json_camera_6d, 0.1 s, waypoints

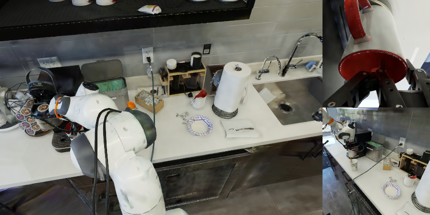R -465 136 1072, -48 66 58, 17 71 -68, 31. Camera 1008, -1 -69 -73
{"arm": {"position": [-0.465, 0.136, 1.072], "rotation": [0.861, 0.224, 0.457, 0.174, 0.714, -0.678], "gripper": 0.031}}

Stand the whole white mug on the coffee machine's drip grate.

{"arm": {"position": [-0.445, 0.109, 1.042], "rotation": [0.860, 0.224, 0.459, 0.175, 0.714, -0.677], "gripper": 0.032}}
